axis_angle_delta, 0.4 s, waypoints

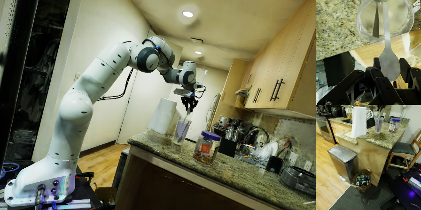R 785 69 260, 50 4 -86, -8 100 0, 35. Camera -222 -663 330, 69 72 -8, 71 -64 29

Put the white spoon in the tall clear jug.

position: -1.2 -0.5 -4.8; rotation: -0.03 -0.94 -0.33 1.4; gripper: 0.0
